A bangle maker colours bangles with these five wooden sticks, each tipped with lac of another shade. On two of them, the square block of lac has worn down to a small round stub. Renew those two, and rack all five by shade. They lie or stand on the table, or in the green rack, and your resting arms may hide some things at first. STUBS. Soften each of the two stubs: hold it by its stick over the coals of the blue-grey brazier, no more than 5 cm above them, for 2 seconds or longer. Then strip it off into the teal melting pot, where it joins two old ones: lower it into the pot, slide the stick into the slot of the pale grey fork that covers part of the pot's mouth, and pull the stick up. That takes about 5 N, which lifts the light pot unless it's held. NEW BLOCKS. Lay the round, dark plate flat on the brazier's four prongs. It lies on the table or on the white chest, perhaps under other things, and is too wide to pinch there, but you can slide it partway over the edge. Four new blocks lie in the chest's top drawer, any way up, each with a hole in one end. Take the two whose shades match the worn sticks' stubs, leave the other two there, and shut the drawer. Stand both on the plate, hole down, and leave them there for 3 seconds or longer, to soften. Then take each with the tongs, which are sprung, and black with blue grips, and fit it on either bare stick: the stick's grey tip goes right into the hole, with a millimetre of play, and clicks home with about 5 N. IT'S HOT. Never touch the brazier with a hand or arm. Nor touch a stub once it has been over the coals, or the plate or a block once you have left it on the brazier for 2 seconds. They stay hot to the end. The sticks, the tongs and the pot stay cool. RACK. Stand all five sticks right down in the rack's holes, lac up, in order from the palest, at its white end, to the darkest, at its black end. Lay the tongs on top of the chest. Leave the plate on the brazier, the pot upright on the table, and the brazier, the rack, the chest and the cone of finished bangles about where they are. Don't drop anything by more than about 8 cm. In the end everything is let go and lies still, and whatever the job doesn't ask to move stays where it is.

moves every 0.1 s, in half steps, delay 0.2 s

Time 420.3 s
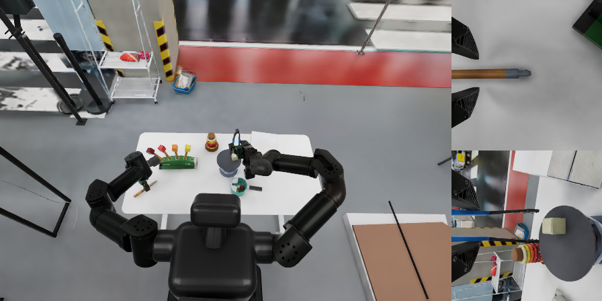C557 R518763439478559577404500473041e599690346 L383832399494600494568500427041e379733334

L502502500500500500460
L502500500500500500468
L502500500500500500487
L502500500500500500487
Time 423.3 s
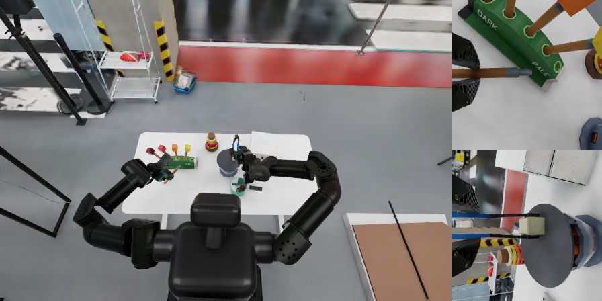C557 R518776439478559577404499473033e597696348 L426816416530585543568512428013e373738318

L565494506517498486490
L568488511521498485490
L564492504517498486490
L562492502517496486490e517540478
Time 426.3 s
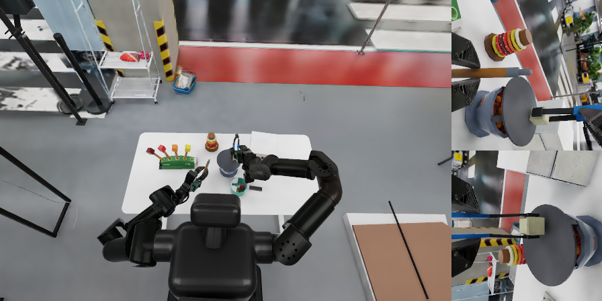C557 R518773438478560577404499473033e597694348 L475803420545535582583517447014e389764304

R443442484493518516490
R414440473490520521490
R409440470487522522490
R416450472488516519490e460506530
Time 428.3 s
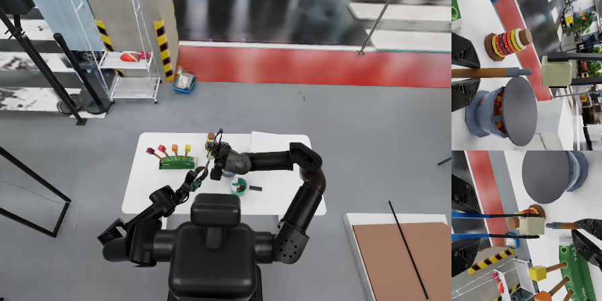C557 R490754428484568571404472505033e582693358 L475803420545535582583517447014e389764304

hold
R497508495
R496516493
R496524491
R495522495
R495520495
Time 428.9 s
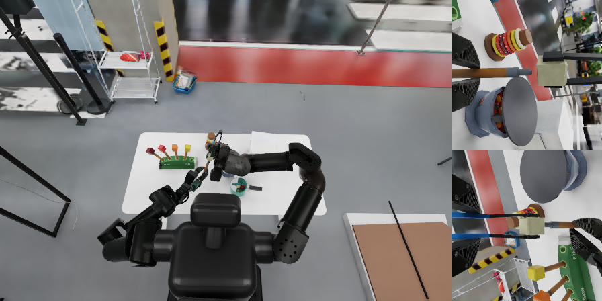C557 R490756428484568572404472505033e581694358 L475803420545535582583517447014e389764304

R495520497
R495520497
R493520496
R495516495 L502496501
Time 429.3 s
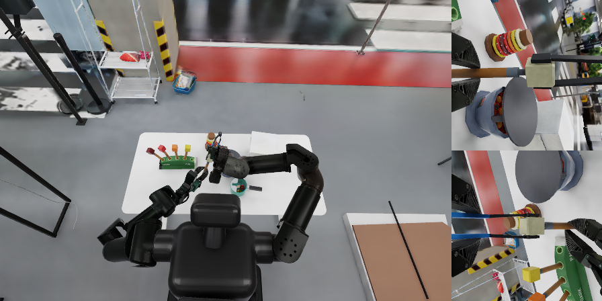C557 R489760427484568572404472505033e580696359 L475804420545535582583517447014e389764304

R495518495 L504492501
R494522493 L504492501
R494522491 L504492501
R497510497
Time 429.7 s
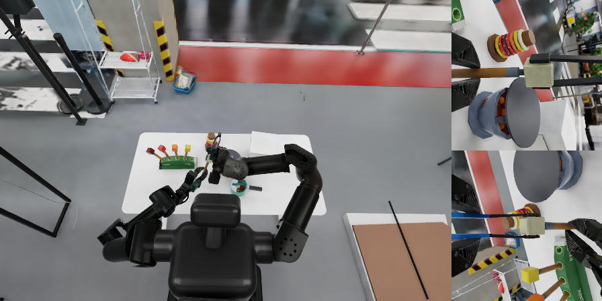C557 R488762427484568572404472505033e579697360 L475804420545536582583517447014e389764304

R497504497
R497504497
R499504496
R499504496
R499504496
R499504496
R499506496
R497506497
R497504497
R499504496
R499504496
R499504496
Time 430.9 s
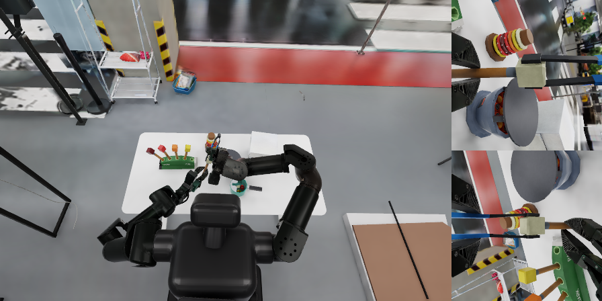C557 R488763427484568572404472505033e579697360 L475804420545535582583517447013e389764304

R499504496
R499504496
R499504496498498499514
R499504496498498499507
R500502500500500500505
R501494506 L495516495
R500496502 L497516495
L497512497
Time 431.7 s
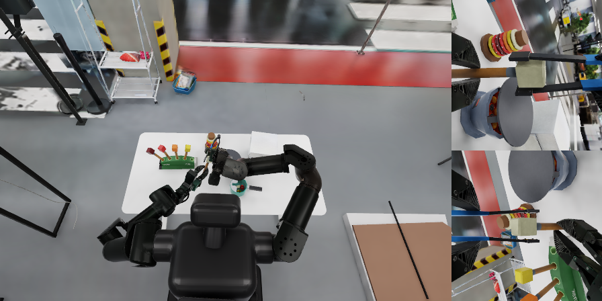C557 R488764426484569571404472505041e579697360 L476802421546534582583517447014e389764305

R505484505 L498508499
R510470506 L498504499
R512460507
R510460508
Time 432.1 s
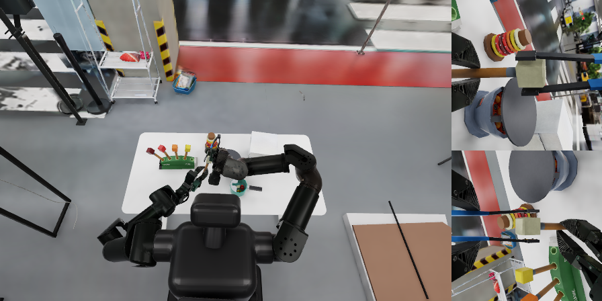C557 R488762426484569571404472505041e579697360 L475803420545535582583517447014e389764304

R512454509
R515450511
R510464510
R506484507
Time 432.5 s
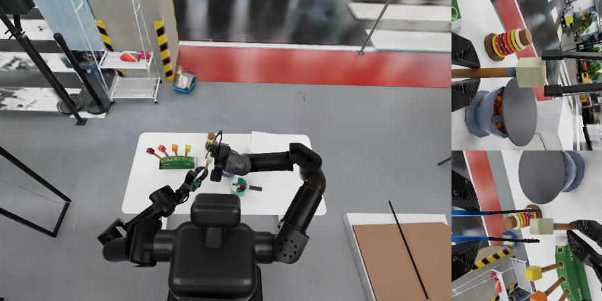C557 R490755427483569570404473504041e582693358 L475803420545535582583517447014e389764304

R502498501
R502498501
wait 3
R508502506497506505500 L496498511504496501490
R515504511494512508500 L491496523509490502490
R527510518491518514500 L488494538512482506490
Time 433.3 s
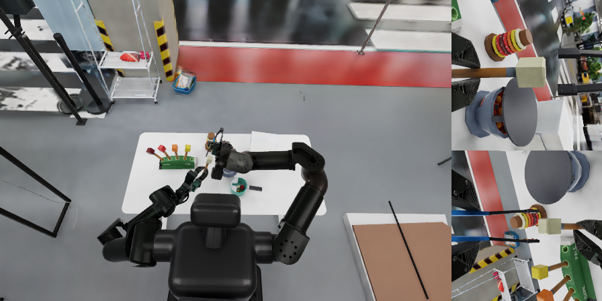C557 R491752428484569571404472505041e583692357 L475803420545535582583517448014e389764305

R532514523490522519500 L486492546514476507490
R537518526488526521500 L485490551516474507490
R536518524487526522500 L483490551516474509490
R538518524487528522500 L481488552516474509490
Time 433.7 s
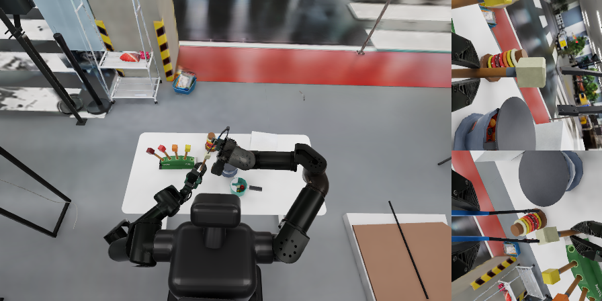C557 R497753432486572568410462521041e585695356 L471802428530528591589526462014e395768306

R541516525487528524500 L483486549516474509490
R538518524487526524500 L482486547516472509490
R541516527487528522500 L482486547516472509490
R541516525488528521500 L486490538512476507490
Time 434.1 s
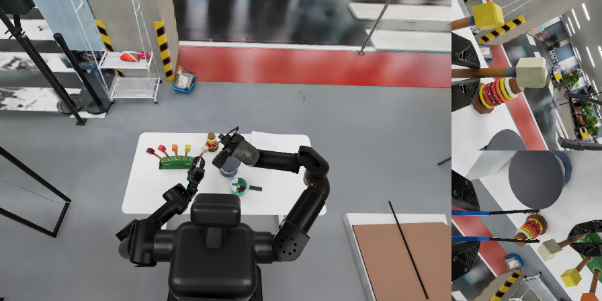C557 R505757437487576564423452542041e588700355 L465800439509518598592536485014e405773310

R541516525489528523500 L487492532510480508490
R540518522487528524500 L491504516505490505490
R542516523489528523500 L495516505
R542516523489528523500 L492520502
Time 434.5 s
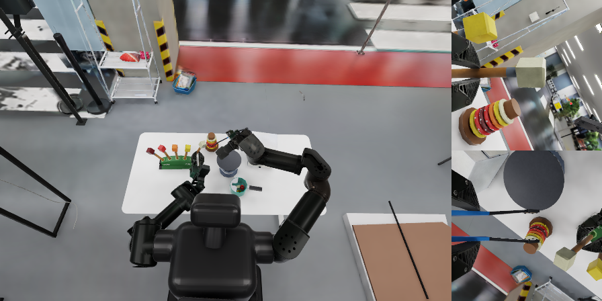C557 R513760442487580559442446561041e591704354 L462798445492510599591542503014e414775314

R542518523489528523500 L494520501
R542516523489528523500e505532495 L498512500
R542518521488528521500e503532495
R543520519487530524500
